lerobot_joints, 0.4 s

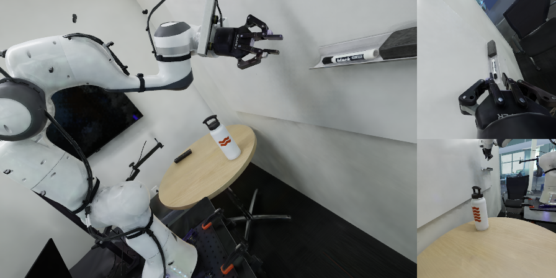R joints 51 -12 -44 -120 -75 116 -26, 608 -130 496, 43 -76 -49, -72 5 -70, 30. Camera 269 -598 598, 12 92 -37, 77 -32 -55
{"j1.pos": 51.1, "j2.pos": -11.6, "j3.pos": -43.7, "j4.pos": -120.1, "j5.pos": -74.6, "j6.pos": 115.9, "j7.pos": -25.7, "grip.pos": 34}

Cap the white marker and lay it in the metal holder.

{"done": true}
